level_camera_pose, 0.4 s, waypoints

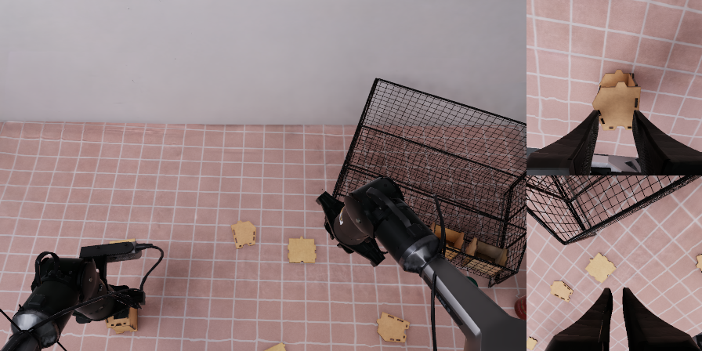R 142 785 294, -7 99 13, 64 15 -75, 12. L -265 855 180, 0 100 -1, 99 0 11, 34. Camera 939, 0 88 47, 100 -1 0
R535696323493599513564515425012 L434714295500600499599500511034

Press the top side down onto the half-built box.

R535696324493599513564515425011 L434715295500600500599500511033
